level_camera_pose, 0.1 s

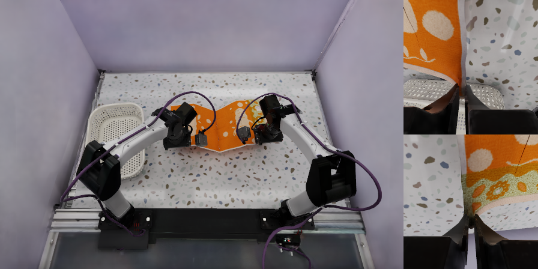R 278 867 434, -1 99 14, -10 -14 98, 9. L -131 862 409, 2 99 17, 7 16 -98, 9. Camera 980, -1 88 47, 100 1 0
R569717359499599514490486598009 L467716352502599517507516402009

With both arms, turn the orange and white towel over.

R564698352500593536499464593000 L456698350499593536501536407000
